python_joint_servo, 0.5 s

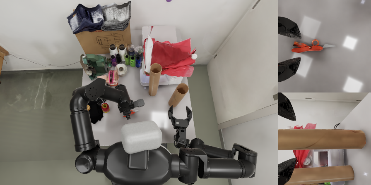R joints -25 -86 87 -144 140 26 71, 366 -253 224, 98 0 -20, 0 100 0, 92. L joints 65 165 38 -111 119 40 15, 323 108 37, -1 1 -100, -93 -37 0, 49. Camera 42 -3 1337, 33 2 -94, 7 -100 0
right.servo_j([-0.433, -1.497, 1.515, -2.511, 2.451, 0.456, 1.242])
right.gripper.move(0.092)
left.servo_j([1.143, 2.880, 0.664, -1.936, 2.071, 0.690, 0.261])
left.gripper.move(0.049)

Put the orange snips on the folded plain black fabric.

left.servo_j([1.204, 2.845, 0.717, -1.916, 2.038, 0.739, 0.299])
left.gripper.move(0.050)
